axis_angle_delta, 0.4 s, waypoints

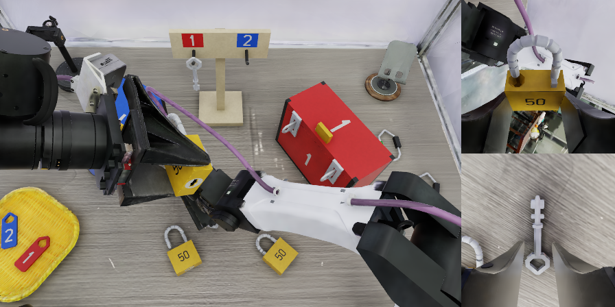R 254 35 22, 43 29 -85, 55 -84 -1, 32. L 177 42 369, 25 -84 -49, 18 -45 87, 54. Camera 5 0 720, 48 -2 -88, -1 -100 2

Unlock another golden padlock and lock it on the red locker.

right position: 1.0 -1.0 5.1; rotation: 0.06 0.47 -0.88 0.7; gripper: 3.2
left position: 0.2 -0.2 -0.3; rotation: 0.36 -0.87 -0.35 2.4; gripper: 1.3
